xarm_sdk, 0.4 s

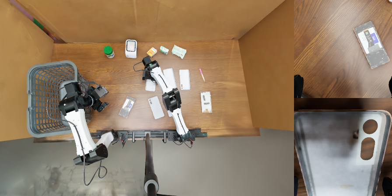R 446 -29 18, -1 -1 -100, -12 -99 1, 94. L 257 274 253, 30 -33 -90, -77 -64 -2, 95. Camera 141 1 1019, 15 0 -99, 0 -100 0
right.set_servo_cartesian([445.9, -29.4, 18.2, 179.5, 0.7, -6.9])
right.set_gripper_position(836)
left.set_servo_cartesian([257.0, 274.3, 252.7, -178.5, -26.1, -50.9])
left.set_gripper_position(846)

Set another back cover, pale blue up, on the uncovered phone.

right.set_servo_cartesian([443.0, -30.4, 16.1, 179.3, 0.9, -6.8])
right.set_gripper_position(849)
left.set_servo_cartesian([257.0, 274.1, 252.8, -178.5, -26.2, -50.9])
left.set_gripper_position(850)
